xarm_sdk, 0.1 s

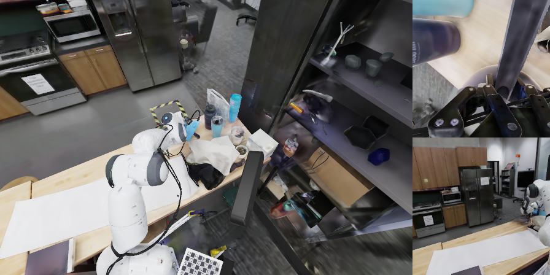R 513 -578 108, 13 -46 -88, -25 84 -48, 30. Camera -149 -203 1116, 45 -35 -82, -62 -78 0
arm.set_servo_cartesian([512.7, -578.0, 107.6, -151.2, -0.3, -163.8])
arm.set_gripper_position(311)

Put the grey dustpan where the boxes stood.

arm.set_servo_cartesian([511.3, -582.1, 100.0, -149.9, 0.0, -163.6])
arm.set_gripper_position(5)
